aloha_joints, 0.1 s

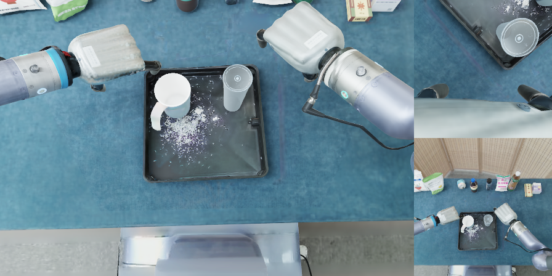R joints 69 -52 -1 -119 -45 53 -42, 423 -134 208, 0 2 -100, 64 77 1, 89, tips -27 77 125, -45 156 130, -35 75 73, -49 70 65, -64 71 56. L joints -55 -57 -7 -92 111 37 0, 407 158 170, -1 -1 -100, 35 -94 0, 89, tips 14 75 133, 28 155 141, 37 67 97, 46 70 74, 63 69 66. Camera 147 2 700, 26 0 -97, 1 -100 0
[-0.962, -0.992, -0.121, -1.608, 1.934, 0.643, 0.002, 0.93, 0.014, 0.075, 0.133, 0.028, 0.155, 0.141, 0.037, 0.067, 0.097, 0.046, 0.070, 0.074, 0.063, 0.069, 0.066, 1.196, -0.905, -0.019, -2.082, -0.790, 0.918, -0.734, 0.89, -0.027, 0.077, 0.125, -0.045, 0.156, 0.130, -0.035, 0.075, 0.073, -0.049, 0.070, 0.065, -0.064, 0.071, 0.056]

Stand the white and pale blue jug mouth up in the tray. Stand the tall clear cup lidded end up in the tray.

[-0.942, -0.947, -0.048, -1.528, 2.042, 0.771, -0.110, 1.00, 0.014, 0.075, 0.133, 0.028, 0.154, 0.141, 0.037, 0.067, 0.097, 0.046, 0.070, 0.074, 0.063, 0.069, 0.066, 1.095, -0.818, -0.022, -2.048, -0.975, 0.859, -0.614, 0.96, -0.027, 0.077, 0.124, -0.044, 0.155, 0.130, -0.035, 0.075, 0.073, -0.049, 0.070, 0.065, -0.064, 0.071, 0.056]
